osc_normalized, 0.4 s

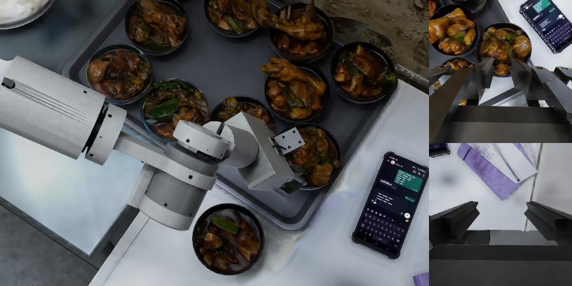R 406 -474 178, 3 1 -100, 0 -100 -1, 74. L 571 -78 73, 40 -18 -90, -50 -86 -5, 27. Camera 236 -162 1043, 29 19 -94, 55 -84 0

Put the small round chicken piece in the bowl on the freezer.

[0.000, 0.000, 0.000, 0.000, 0.000, 0.000, -1.00, 0.004, 0.004, 0.044, 0.000, 0.000, 0.000, 0.34]
